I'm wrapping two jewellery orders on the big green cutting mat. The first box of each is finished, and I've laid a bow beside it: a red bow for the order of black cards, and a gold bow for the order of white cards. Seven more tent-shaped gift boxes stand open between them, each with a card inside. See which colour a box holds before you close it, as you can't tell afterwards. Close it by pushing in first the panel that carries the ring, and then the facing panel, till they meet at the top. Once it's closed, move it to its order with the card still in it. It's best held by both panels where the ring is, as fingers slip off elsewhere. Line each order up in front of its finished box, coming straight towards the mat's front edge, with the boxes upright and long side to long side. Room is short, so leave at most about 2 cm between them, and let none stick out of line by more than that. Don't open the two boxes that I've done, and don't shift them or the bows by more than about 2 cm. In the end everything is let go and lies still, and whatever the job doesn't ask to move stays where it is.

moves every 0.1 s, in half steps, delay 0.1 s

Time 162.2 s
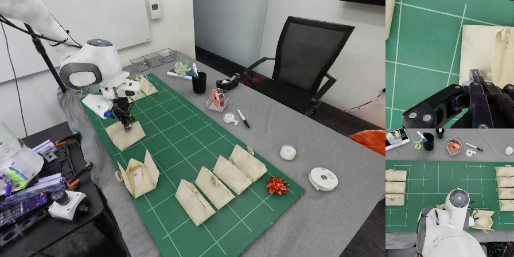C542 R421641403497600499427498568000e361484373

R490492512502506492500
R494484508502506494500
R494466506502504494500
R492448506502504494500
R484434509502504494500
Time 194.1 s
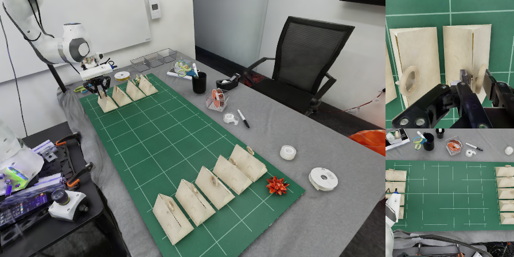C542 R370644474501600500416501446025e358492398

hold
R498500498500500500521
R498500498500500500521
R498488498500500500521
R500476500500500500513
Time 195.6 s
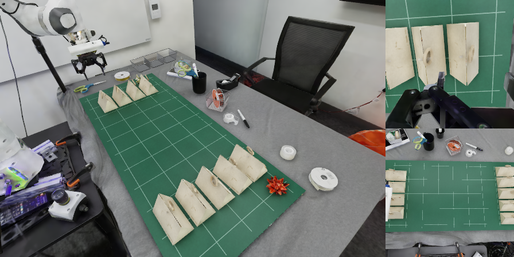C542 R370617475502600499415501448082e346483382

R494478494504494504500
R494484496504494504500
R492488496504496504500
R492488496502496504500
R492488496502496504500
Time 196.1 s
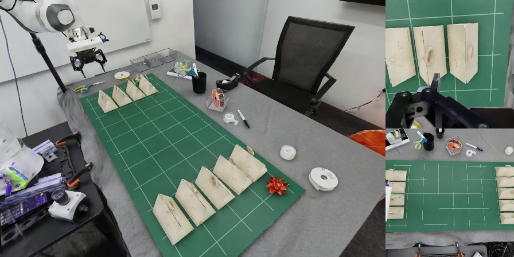C542 R371615474502600499415501447088e344482380

R492488496502496504500
R496488496
R498492496
R498496494
R498500496
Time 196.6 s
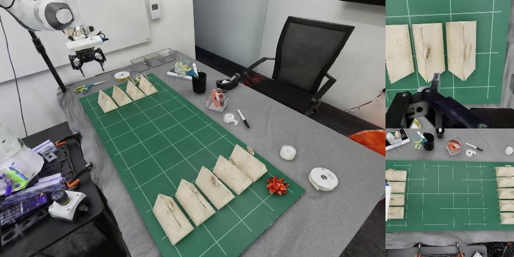C542 R370613474500600500416500446088e343482379

R498502496
hold
hold
hold
hold
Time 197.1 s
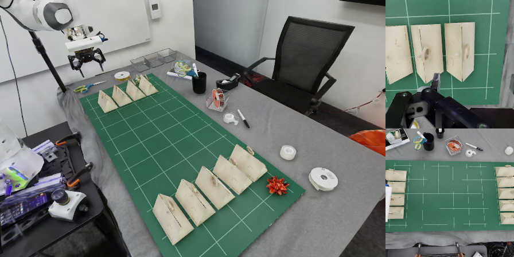C542 R370613473500600500416500446088e343481379

hold
hold
hold
hold
hold
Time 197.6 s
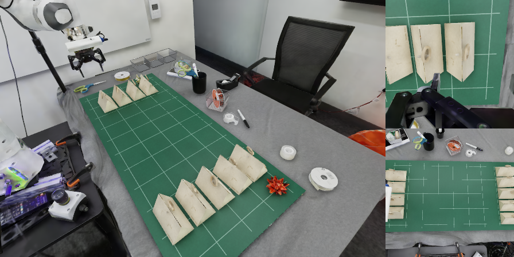C542 R370613473500600500416500446088e343481379

hold
hold
hold
hold
hold
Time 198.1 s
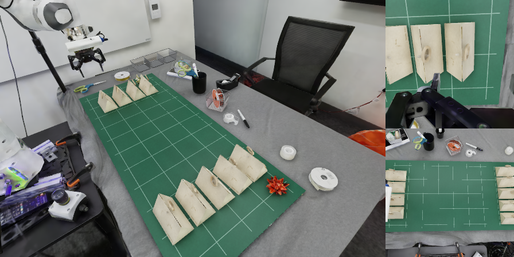C542 R370613473500600500416500446088e343481379

done
